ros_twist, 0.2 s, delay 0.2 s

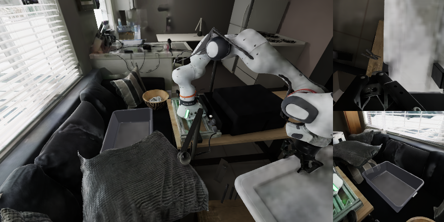R -331 623 489, -2 -1 -100, -21 98 -1, 64. Camera 253 974 1078, -8 -80 -59, -99 10 0

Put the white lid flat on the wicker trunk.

twist: {linear: {x: 0.022, y: 0.018, z: -0.287}, angular: {x: 0.04, y: -0.03, z: -0.05}}
gripper: {position: 0.024}
